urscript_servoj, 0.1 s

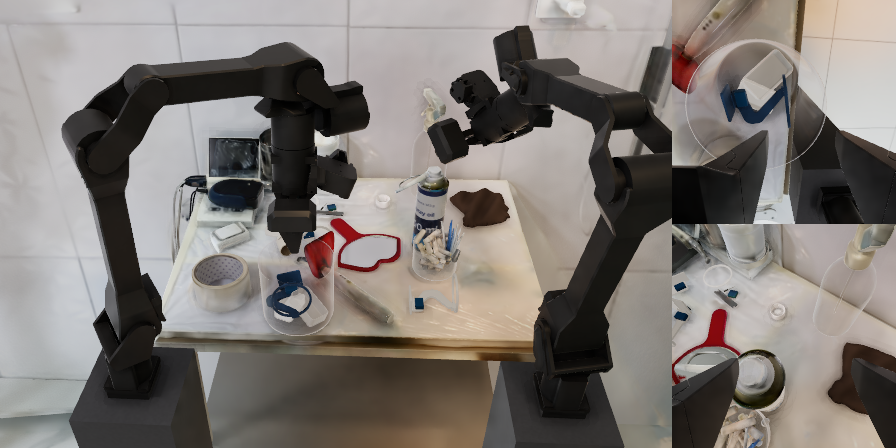R joints 12 79 65 -36 -18 -19, 354 -170 200, 54 43 -72, 61 -79 -2, 68. L joints -56 91 84 -87 6 30, 128 77 171, -13 1 -99, -99 -8 13, 41. Camera -610 -26 741, 80 5 -59, 6 -100 0
servoj([0.2069, 1.3807, 1.1405, -0.6219, -0.3184, -0.3239]) # right
rq_move(54) # right
servoj([-0.9755, 1.5939, 1.4641, -1.5234, 0.1105, 0.5215]) # left
rq_move(134) # left

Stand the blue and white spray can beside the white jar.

servoj([0.1830, 1.2671, 0.9616, -0.5349, -0.3935, -0.3939]) # right
rq_move(56) # right
rq_move(135) # left
